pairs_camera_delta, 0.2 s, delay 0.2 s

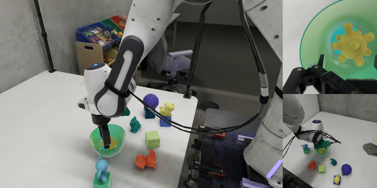R -156 200 821, 0 86 51, 37 48 -80, 85. Camera 657, 0 -85 -52

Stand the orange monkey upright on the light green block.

position x=+42 y=-52 z=-58 rotation rx=+3.7 ry=+7.8 rz=-5.1 grip=+1
